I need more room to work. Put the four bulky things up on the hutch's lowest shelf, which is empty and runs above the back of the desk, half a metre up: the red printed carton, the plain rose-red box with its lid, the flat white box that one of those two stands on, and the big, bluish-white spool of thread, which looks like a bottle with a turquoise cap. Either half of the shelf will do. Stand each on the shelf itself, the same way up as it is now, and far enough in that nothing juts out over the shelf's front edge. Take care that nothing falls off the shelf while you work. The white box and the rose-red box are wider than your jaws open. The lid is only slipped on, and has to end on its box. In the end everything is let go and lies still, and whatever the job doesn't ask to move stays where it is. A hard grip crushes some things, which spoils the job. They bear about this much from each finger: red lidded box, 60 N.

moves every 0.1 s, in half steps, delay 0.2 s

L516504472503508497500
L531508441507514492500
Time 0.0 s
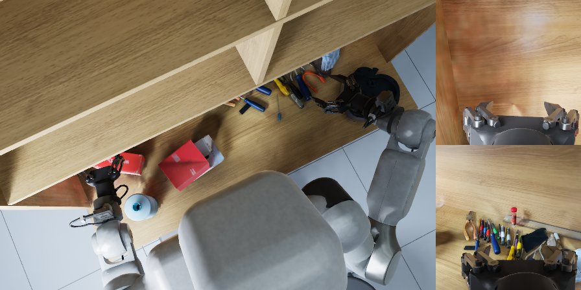C581 R576781344439560552566502575090e600761217 L412776297470526592595499532089e463755143

L544520405508520490500
L552522387510526489500e497376406
L551532372508526488500e491372416
L549534371506526489500
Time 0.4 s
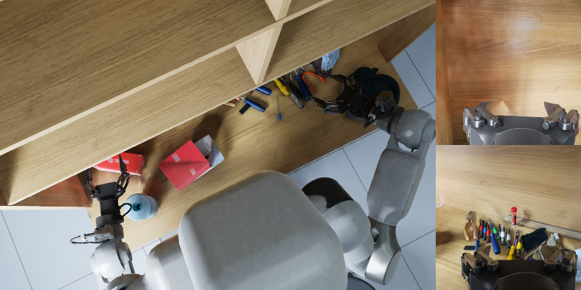C581 R576781344439560552566502575090e600761217 L422776282486519597598489516089e464741131

L545540372503526491500
L541544372503528492500
L530564377498528499500
L520580384494530504500
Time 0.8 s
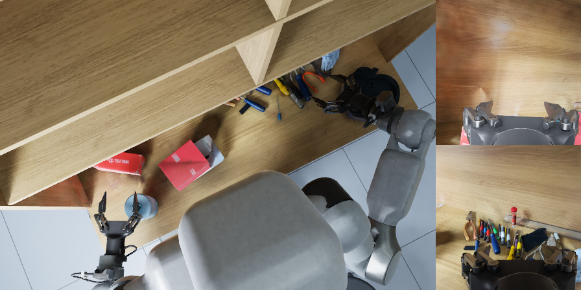C581 R576781344439560552566502575090e600761217 L433781257508512599598482495089e460722120

L500590409492528510500
L488598430491526518500e488546515
L489580471495520520500e515568524
L487560500500512519500
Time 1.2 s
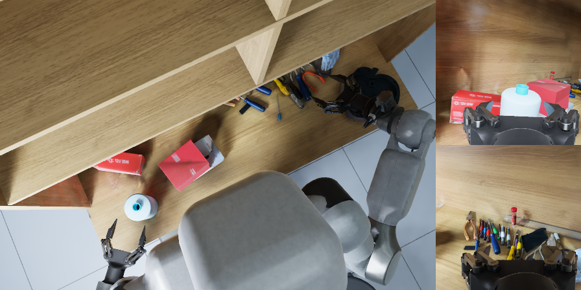C581 R576781344439560552566502575090e600761217 L436798238528518594596489473089e454719120

L491528507502506511500
L497510501
hold
hold
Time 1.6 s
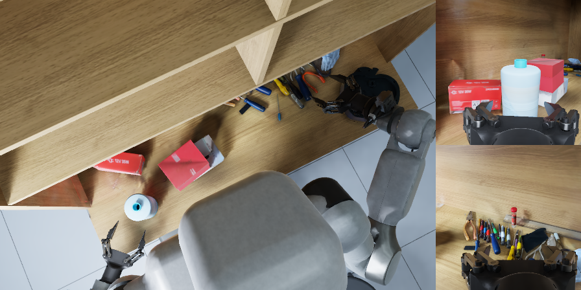C581 R576781344439560552566502575090e600761217 L435805238532520593595497468089e455727123

hold
L510506519
L522512540
L524510553
L520506552e530546523
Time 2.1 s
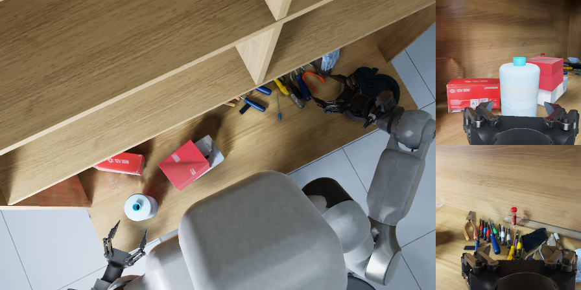C581 R576781344439560552566502575090e600761217 L437807241532521593595496468089e457730124

L515506548e532544524
L511504546
L510504537
L510504531
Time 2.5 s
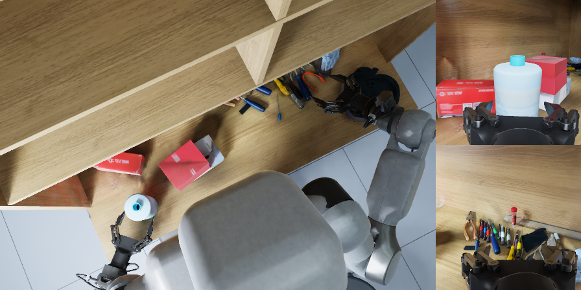C581 R576781344439560552566502575090e600761217 L440809251532520593595496468089e461737128

L505502517
L500498506
L497500501500500500470
L497500501500500500470
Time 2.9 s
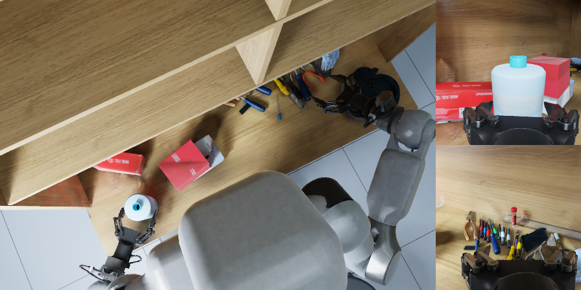C581 R576781344439560552566502575090e600761217 L442809254532520593595497468089e461740129

L499500502500500500479e508504503
L499500502500500500481e508504503
L500500500500500500481
L498500499500500500481
